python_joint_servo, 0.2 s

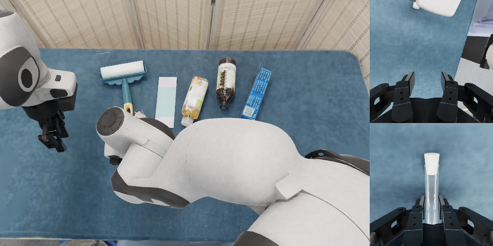R joints 17 35 24 -115 -33 137 -73, 440 105 27, 1 -18 -98, 100 5 0, 19. L joints 17 3 -8 -126 2 108 40, 436 325 217, -36 -3 -93, -91 -23 35, 42. Camera 222 -7 858, 39 2 -92, 4 -100 0
right.servo_j([0.299, 0.613, 0.424, -2.013, -0.577, 2.388, -1.277])
right.gripper.move(0.019)
left.servo_j([0.293, 0.050, -0.131, -2.191, 0.028, 1.878, 0.695])
left.gripper.move(0.042)

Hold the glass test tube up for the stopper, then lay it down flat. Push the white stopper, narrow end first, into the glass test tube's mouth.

right.gripper.move(0.000)
left.servo_j([0.292, 0.051, -0.132, -2.188, 0.028, 1.875, 0.693])
